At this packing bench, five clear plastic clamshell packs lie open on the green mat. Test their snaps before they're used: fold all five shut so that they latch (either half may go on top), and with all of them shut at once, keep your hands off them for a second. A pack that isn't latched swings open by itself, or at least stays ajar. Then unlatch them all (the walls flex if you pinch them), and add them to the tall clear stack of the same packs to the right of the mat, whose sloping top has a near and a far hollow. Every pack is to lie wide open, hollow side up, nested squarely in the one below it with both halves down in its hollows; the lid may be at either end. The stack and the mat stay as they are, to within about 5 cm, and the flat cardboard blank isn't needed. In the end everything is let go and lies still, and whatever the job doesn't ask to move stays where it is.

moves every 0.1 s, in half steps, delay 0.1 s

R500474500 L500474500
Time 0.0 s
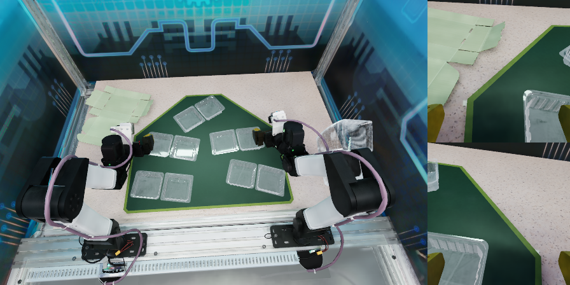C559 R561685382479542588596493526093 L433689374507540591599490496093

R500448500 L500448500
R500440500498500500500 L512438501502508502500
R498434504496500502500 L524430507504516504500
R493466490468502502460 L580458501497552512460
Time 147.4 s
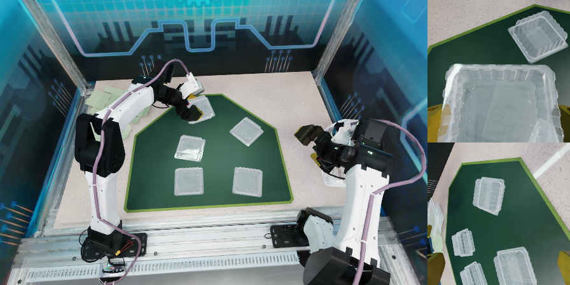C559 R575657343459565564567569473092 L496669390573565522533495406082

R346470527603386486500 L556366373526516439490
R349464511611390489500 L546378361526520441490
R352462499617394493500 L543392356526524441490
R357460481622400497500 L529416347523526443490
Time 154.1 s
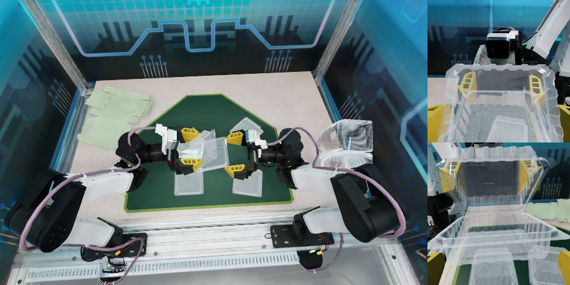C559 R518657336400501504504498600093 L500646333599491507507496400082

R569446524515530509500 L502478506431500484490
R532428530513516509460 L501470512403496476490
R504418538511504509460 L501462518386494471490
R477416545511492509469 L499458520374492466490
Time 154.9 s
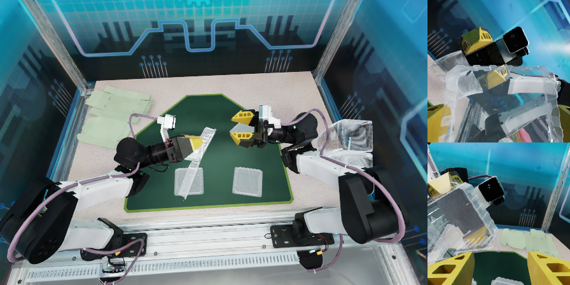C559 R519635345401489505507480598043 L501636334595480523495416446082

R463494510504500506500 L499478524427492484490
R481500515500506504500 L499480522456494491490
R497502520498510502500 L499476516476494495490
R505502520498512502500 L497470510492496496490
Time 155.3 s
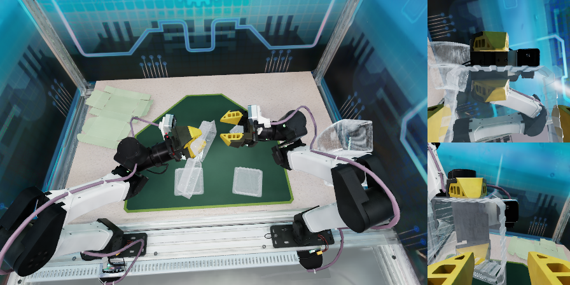C559 R512634343401487498501478598043 L501636337593484532490403480082

R507504520498512502500 L498468506
R507504520498512502500 L498466504506498496490
R507504518498512502500 L498466502508498498490
R505506516498510502500 L498470502508498498490
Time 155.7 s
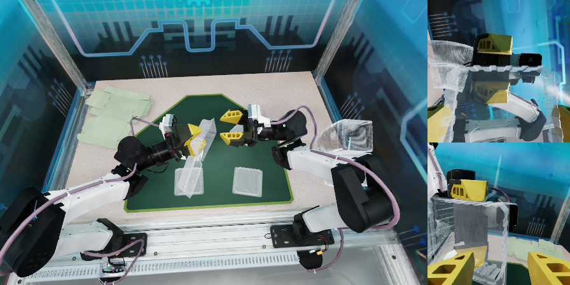C559 R512633344401486499502478597043 L501636338593484533489402484082

R503506512498508500500 L498480502
R504508506 L500496502
R504508504 L500504504
R502508500 L500504502
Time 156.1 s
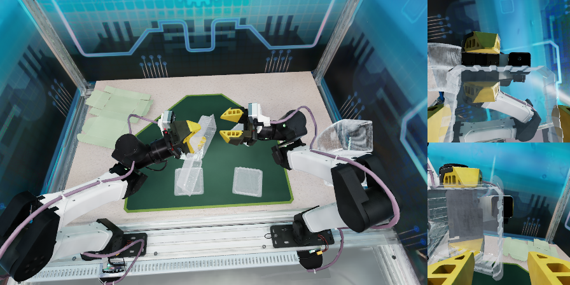C559 R512633346401485502506478597043 L501632337593482533488402482082

R502510500
R502510500
R502508498
R502508498
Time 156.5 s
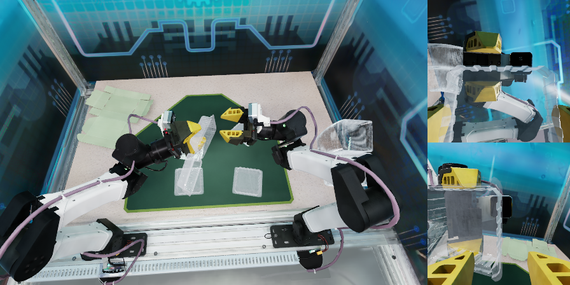C559 R512633346401486503506477597043 L501633338593483533489402481082

R500506498
hold
hold
hold
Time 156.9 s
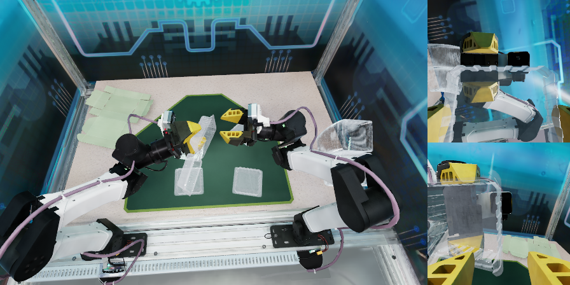C559 R512634346401486503506479598043 L501633338593483533489402481082

hold
R500498498
R500498498
R500498498
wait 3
R482494497
R464492496
R448488499
R438482500
R455478509
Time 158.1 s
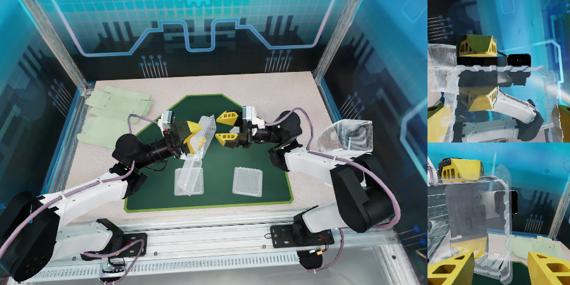C559 R508635344401487502505480598043 L501633338593483533489402481082

R473484516
R485492517
R487492513
R487490511
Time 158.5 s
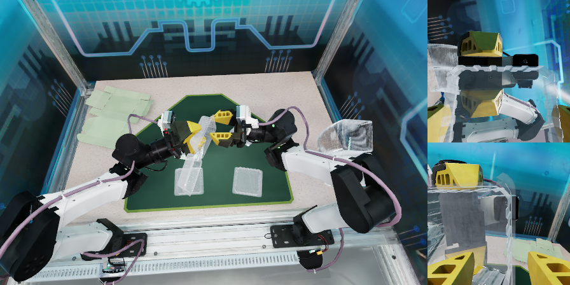C559 R505634344401487503506479598043 L501633338593483533489402481082

R487490509
R490492507
R494498504
hold
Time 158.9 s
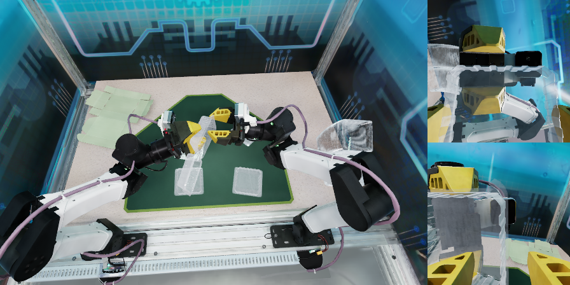C559 R504633345401486504507479597043 L501633338593483533489402481082

hold
hold
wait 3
R500500500500498500460
R500498500500498500460
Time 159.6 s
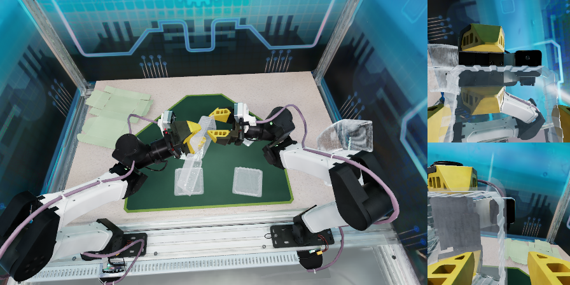C559 R503633346401487504507479598031 L501632338593483533489403481082

R500498500500498500481
R500500496
R500500496
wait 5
L500500500500500500514
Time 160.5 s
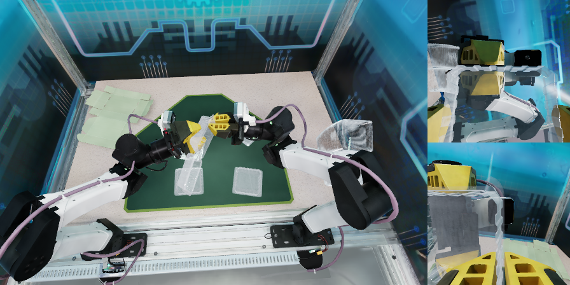C559 R503633346401486504507478597005 L501632338593483533489402481082

L500500500500500500511
L500500500500500500508
hold
hold
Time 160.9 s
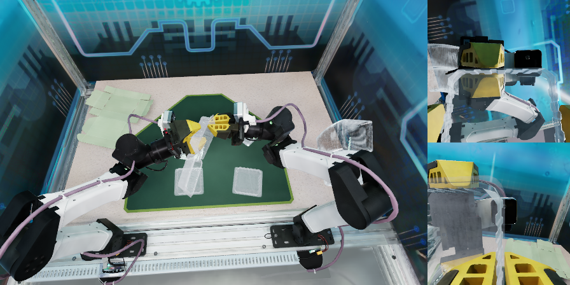C559 R503633346401487502505480598005 L501632338593483533489402481092

hold
L492500496
R504498502 L482502493500498500500
R524502499 L453508481502492498500
R546506499 L424512469504486496500
R579508513498512498496 L437528486513482511500
R605510522490522493496 L471536510523482523500
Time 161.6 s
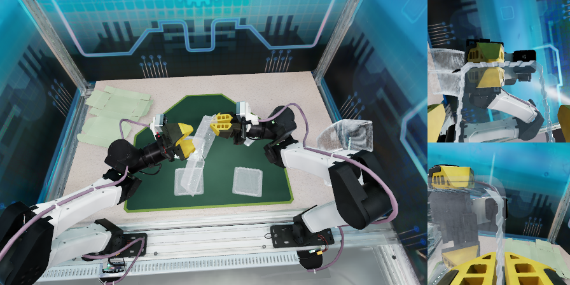C559 R506633347401487504506479598005 L494633336590481538489403478092

R628504532477540487496 L508572563534484560500
R642508539463554480496 L524606608541482591500
R650530535447566479496 L521616623546490603500
R652556535433570480496 L509622609548502607500
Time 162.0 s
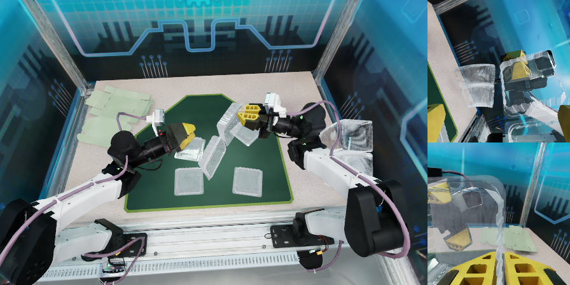C559 R528629354404491528529483594005 L495639346590496544516410459092

R663568528421580489496 L495632582544514607500
R675566517416588495496 L490634564542526607500
R681562489414596505496 L487626543540536601500
R680558469415598515496 L482620529538544596500
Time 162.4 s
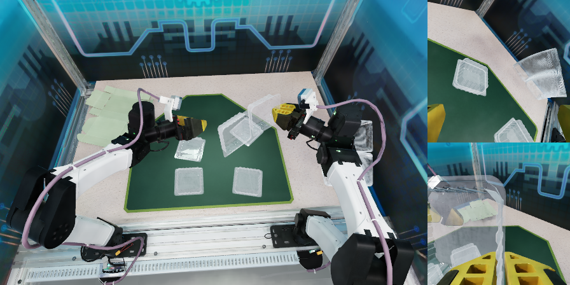C559 R555632359425510566566509574005 L497653363585528545552442438092

R670560442414600529496 L471614516534554592500
R659560425415602541496 L463608508529562590500
R642556410425604556496 L454594495523572582500
R628548402436604564496 L449586479516580573500
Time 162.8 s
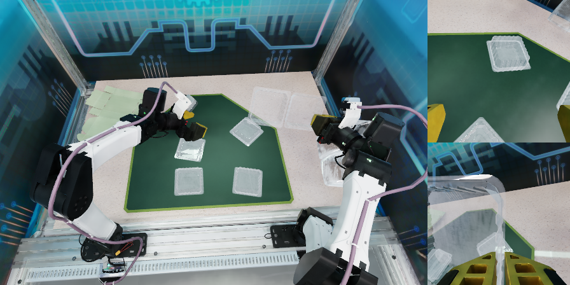C559 R586636354468532589591536520005 L495666372576554536551483416092

R613542395448604573496 L442574458512596565500
R601532392457604576496 L437564442508608559500
R591526381473614585496 L440556428501604548500
R586522373485622589496 L447552417492592538500
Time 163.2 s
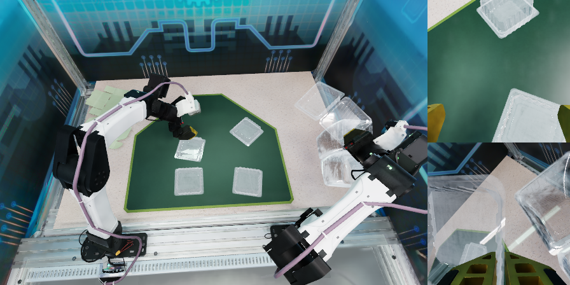C559 R608639339508549587568561460005 L489673376566573518513512402092

R563522392491606580496 L467566416484564525500
R541518418496582568496 L485580425479538515500
R514528463497544552496 L492574435475518509500
R503538490495522542496 L497570444476508505500
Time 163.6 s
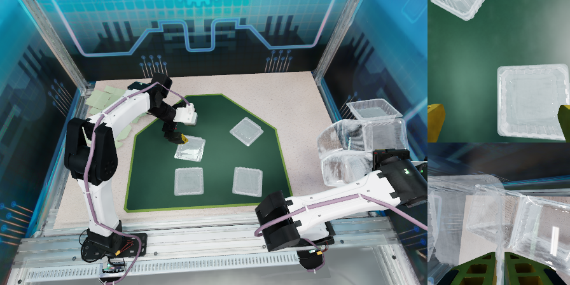C559 R621640323533558575519573435005 L485678373559581504482518403092

R496542504496508532496 L499552454476504503500
R494542508497504524496 L502536460480504501500
R490534505497502516496 L502526464480502501500
R490528501497500512496 L500524462480502501500
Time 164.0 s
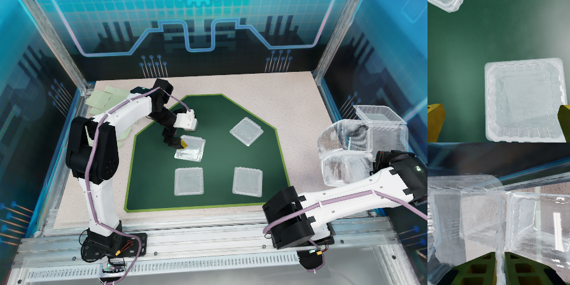C559 R623644323528565571500574433005 L485684370558582500479515403092

R494522500500500508496 L500524460478502501500
R494520500 L500524460478502501500
R492518498 L500522462480502501500
R492516498 L500516466482500501500
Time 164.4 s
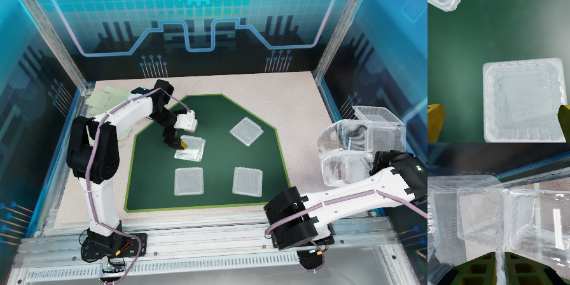C559 R623645323526566571498574433005 L485686369557582499479513403092

R494512500 L500506474486500499500
R496508502 L501500482490500497500
R496504502 L501498490494500498500
L500498494
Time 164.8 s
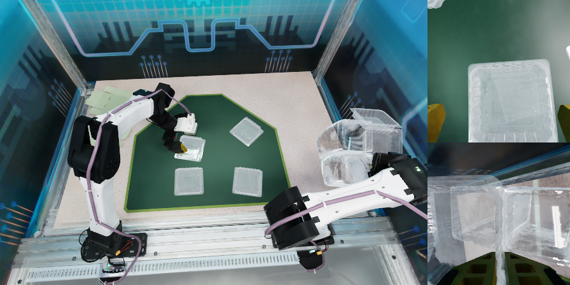C559 R622647323525567570496573432005 L485687366557582494478508403092

hold
hold
hold
hold
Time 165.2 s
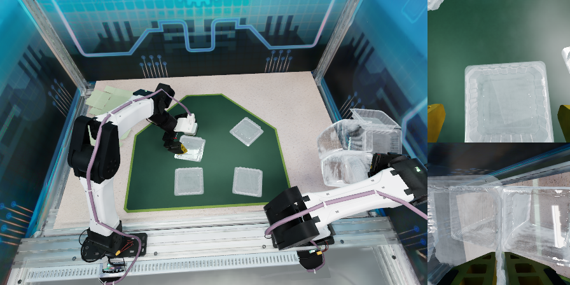C559 R622648323525567570496573432005 L485687365557582492478507403092

R500506504498498504496
R500514508495498510496
R497524510491496515496
R499534510489496517496
R498544496485498513496
R497550482484498507496
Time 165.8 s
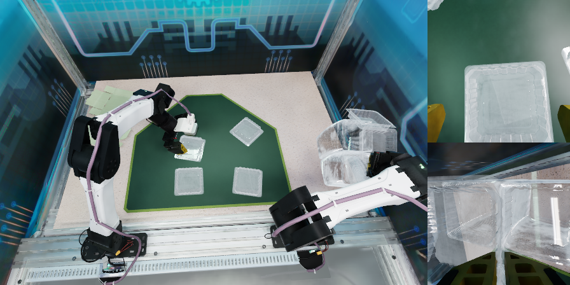C559 R622651326517569570493572431005 L485687365557582492478507403092

R496552470482498499496
R496546464482498493496
R497538456483500487496
R495530452485500483496
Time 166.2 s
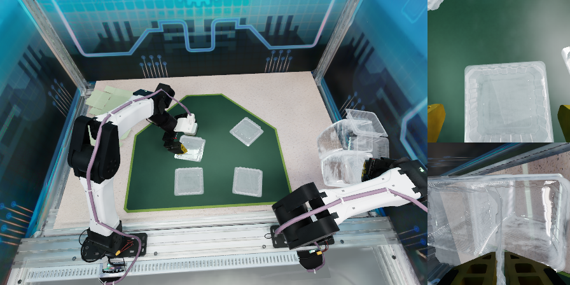C559 R621659323514574566490567427005 L485687365557582492478507403092

R495524454487498481496
R493524455487498481496
R490524467489496487496
R487522477491496491496
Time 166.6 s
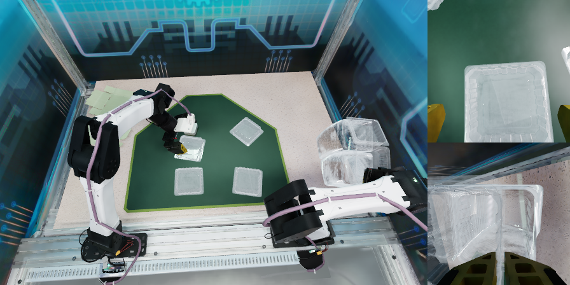C559 R622662317522574563493566425005 L485687365557582492478507403092

R489522487488496497496
R491522491488498503496
R494516492488500503496
R496514492490500503496
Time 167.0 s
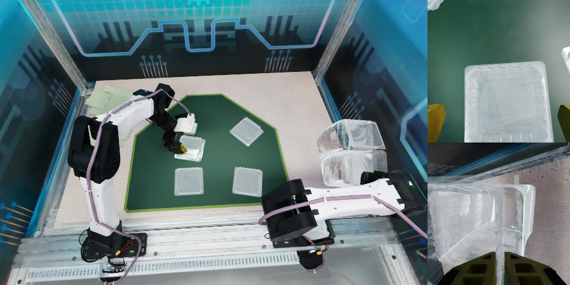C559 R621665316522576562495564423005 L485687365557582492478507403092

R498512492490502503496
R496510494492502502496
R496508494492502502496
R498508492494502502496
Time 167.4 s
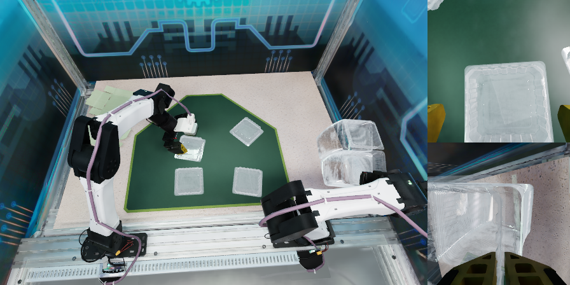C559 R620665316521577561495563422005 L485687365557582492478507403092

R500506492494502502496
R500506492494502502496
R498504494
R498504496
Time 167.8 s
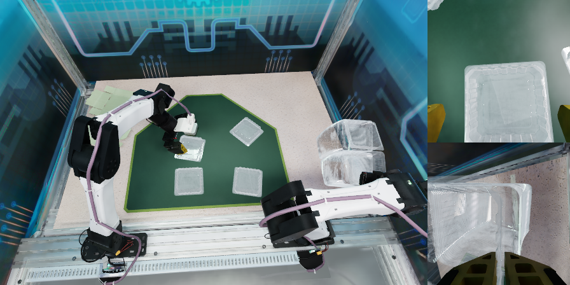C559 R621666315521577560494562422005 L485687365557582492478507403092

R498502496
hold
hold
hold
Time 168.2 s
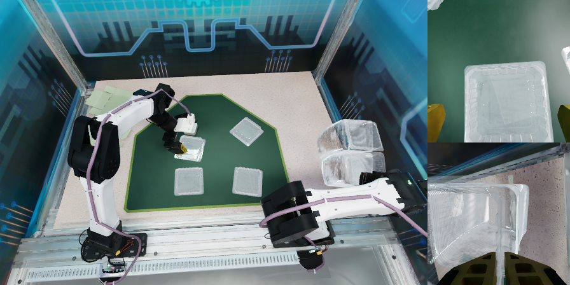C559 R621666315522578559494561421005 L485687365557582492478507403092

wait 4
R500500502 L502508500498500502500
R500502502498500502496 L506516498496502502500
R498506504 L506522496494502502500
R498510504496500504496 L508526496494502504500
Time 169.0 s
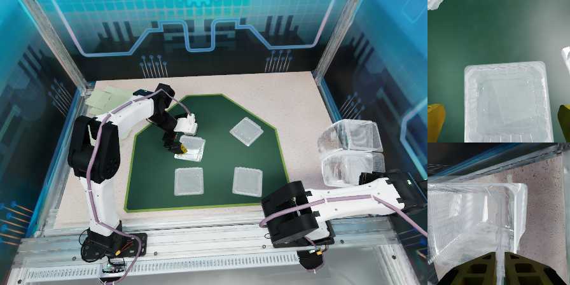C559 R620667315521579558493560420005 L485688365557582492478506403092

R500510506 L508520496
R502512508496498502496 L508512498
R505510510496500502496 L504510500
R507510512 L504510502
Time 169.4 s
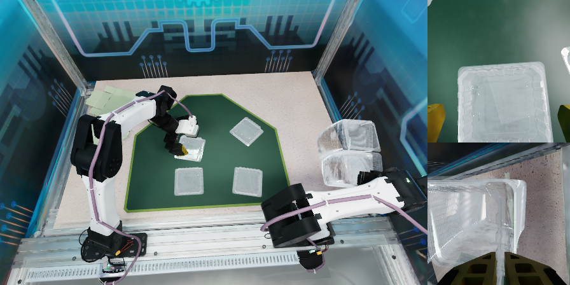C559 R619667316519580556492558419005 L486690364557582490477504403092

R509510511 L502514502496500502500
R511510511 L502518502
R511516509504500494496 L504520502
R511518511510500495496 L504516502496500502500
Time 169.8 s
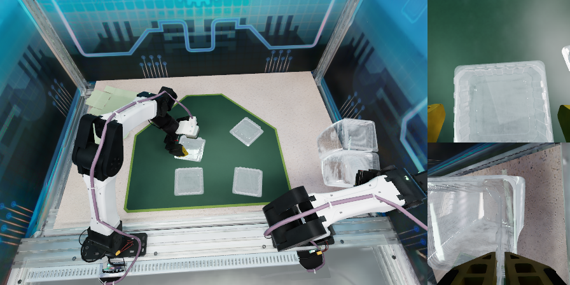C559 R619669317517582555491557418005 L486692364556582488477502403092

R511518511516500493496 L504516504
R509516513520498493496 L504518504496500502500
R509508511518498493496 L504516504
R508506508514498493496 L504514506
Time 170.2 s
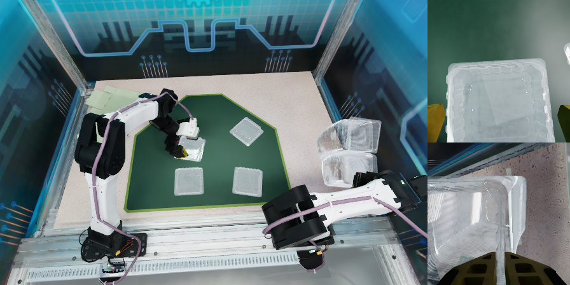C559 R619672317517579559489561421005 L485694364555582486477500403092

R508502506508496492496 L504508506500500502500
R506502506506496492496 L506508506
R506502504504496492533 L504506506
R506502504504496492533 L504504506
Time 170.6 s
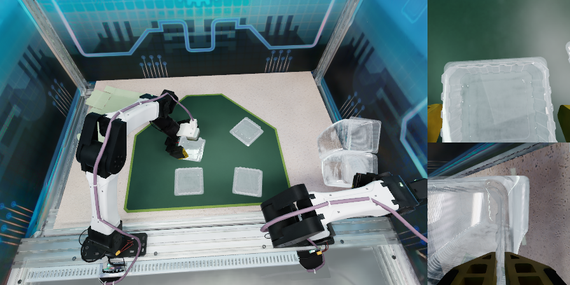C559 R619672318518577561489564424010 L486695364555582486477498403092

R504506502502496494522 L504502508
R498514498 L504502508
R504502498 L504502508
R508494498 L504498508
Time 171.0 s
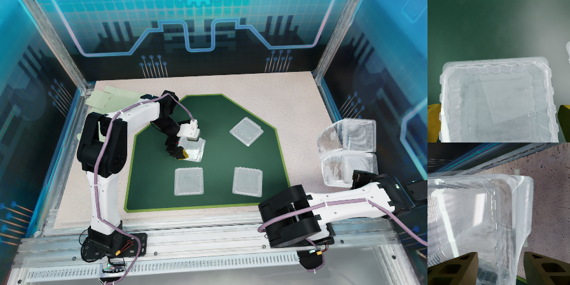C559 R619673318518575563492565425036 L486696363555582485477498403092

R506494498 L503494510
R506494500 L502494508
R504492498 L502496506
R502492496
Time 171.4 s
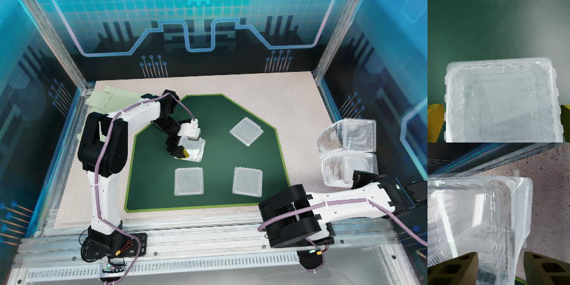C559 R619673318519575563493565425036 L486696364555583486477499403092

R497480480
R490468463
R484450467
R475440484502492504500
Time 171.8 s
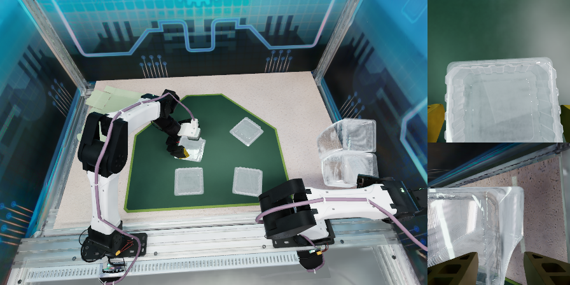C559 R622671313524576560491564423036 L486696365554583486477499403092

R471424512500490508500
R472412526495492510500
R476412537491498509540
R480424537485506513540
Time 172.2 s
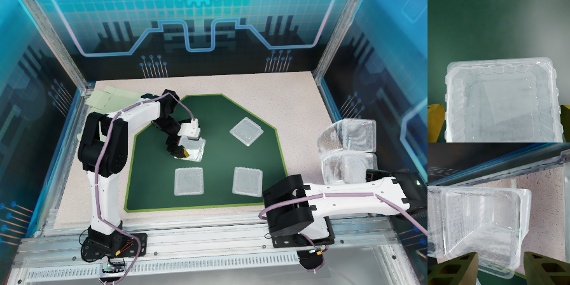C559 R622659314524576560499562422046 L486696365555583486477499403092

R482440535481512517537
R488446533477518517518
R492458526479520515509
R495468516479522511500
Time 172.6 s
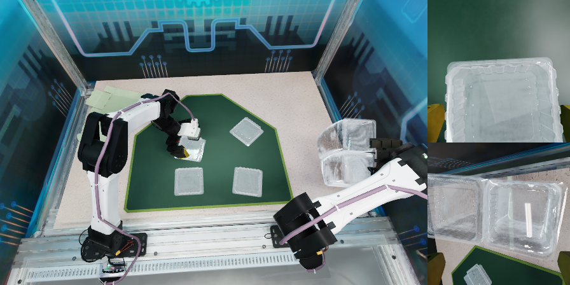C559 R620647323521581555502556417092 L486696365555583486477499403092

R496486498485522511500
R493492490490518507500
R491496485494514508500
R491496487496510506500
